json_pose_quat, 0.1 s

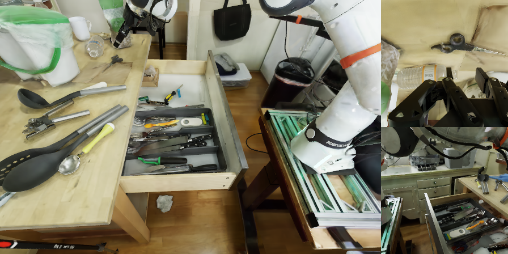R 811 -403 89, 64 3 -77, -5 100 0, 41. Camera 486 372 419, -3 -66 -75, -100 -2 5
{"arm": {"position": [0.811, -0.403, 0.089], "rotation": [0.341, -0.023, 0.940, 0.006], "gripper": 0.041}}

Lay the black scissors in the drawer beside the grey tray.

{"arm": {"position": [0.811, -0.404, 0.084], "rotation": [0.341, -0.023, 0.940, 0.007], "gripper": 0.040}}
